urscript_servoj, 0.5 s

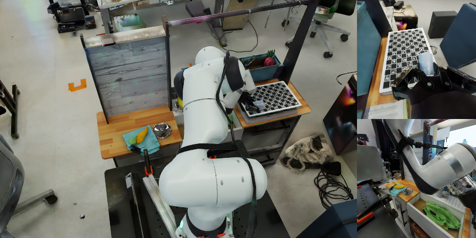R joints -8 72 -26 -81 -49 150 -55, 564 -449 68, -11 -74 -67, -99 12 3, 43. Camera -274 148 1166, 60 -14 -79, -22 -98 0
servoj([-0.1409, 1.2640, -0.4604, -1.4223, -0.8526, 2.6114, -0.9655])
rq_move(126)

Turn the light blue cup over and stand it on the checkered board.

servoj([-0.1401, 1.2840, -0.4674, -1.4026, -0.8884, 2.5980, -0.8931])
rq_move(247)
